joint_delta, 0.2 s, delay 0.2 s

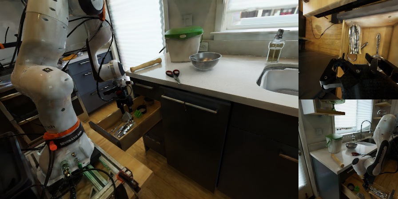R joints 9 31 14 -132 -33 132 49, 363 112 -174, -27 -42 -87, -10 91 -41, 82. Camera -81 -571 368, 60 62 -50, 66 -74 -13

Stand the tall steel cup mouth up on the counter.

R503564478513466546525499
